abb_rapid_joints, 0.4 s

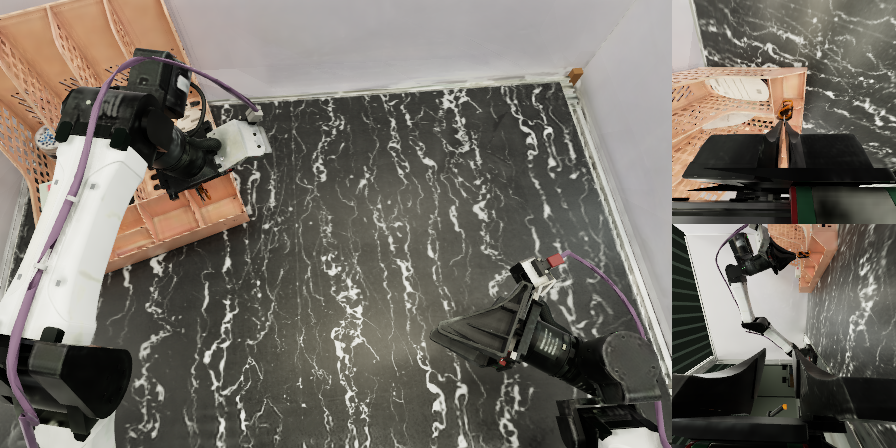R joints 0 69 8 60 -57 91, 234 -144 187, 54 84 -2, -3 0 -100, 42. L joints -14 136 140 -77 6 61, 494 198 154, 27 -18 -95, -94 -28 -21, 1. Camera 156 4 750, 38 -3 -92, -8 -100 0
T_ROB_R: MoveAbsJ [0.0,69.5,8.4,59.8,-57.1,90.9], vmax, fine, tool0;
T_ROB_R: g_MoveTo 41.9;
T_ROB_L: MoveAbsJ [-13.6,135.6,139.7,-77.0,6.5,61.1], vmax, fine, tool0;
T_ROB_L: g_MoveTo 1.2;

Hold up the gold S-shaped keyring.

T_ROB_R: MoveAbsJ [-0.7,68.0,8.5,58.8,-55.9,91.2], vmax, fine, tool0;
T_ROB_R: g_MoveTo 42.2;
T_ROB_L: MoveAbsJ [-14.1,136.0,140.2,-78.5,5.5,59.6], vmax, fine, tool0;
T_ROB_L: g_MoveTo 0.0;
